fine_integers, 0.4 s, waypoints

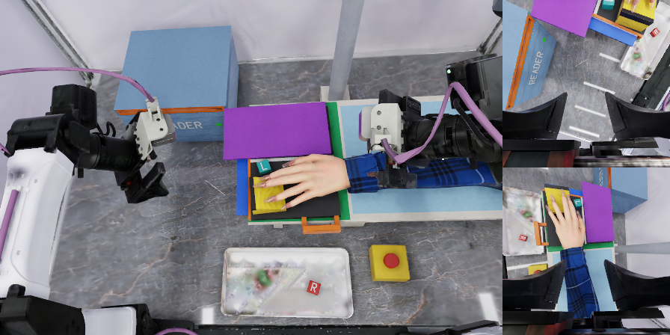R 305 -131 275, 25 75 -62, 94 -2 35, 80. L 288 263 207, 27 -57 -77, -90 -43 0, 79. Camera -4 4 835, 43 11 -89, 6 -99 -10
30473,-13103,27531,-16731,-19383,-11459,8003,28822,26323,20709,22492,-14274,8063,7942

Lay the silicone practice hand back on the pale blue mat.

28055,-11489,24173,-16285,-20733,-9851,8097,28817,26316,20722,22488,-14273,8075,8000
